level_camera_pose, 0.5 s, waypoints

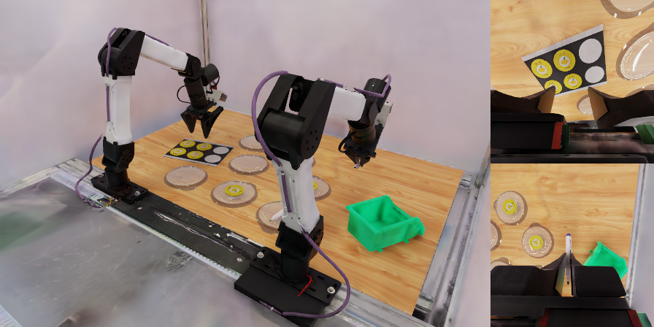R 308 463 853, 34 70 62, 85 5 -53, 11. L -165 533 1202, 18 96 21, 77 -1 -64, 74. Camera 621, 0 49 87, 100 0 0
R577616463534570562585505447011 L459633551518596521577499436074

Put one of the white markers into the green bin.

R588622441541581541572499430004 L459633551518596521577499436075
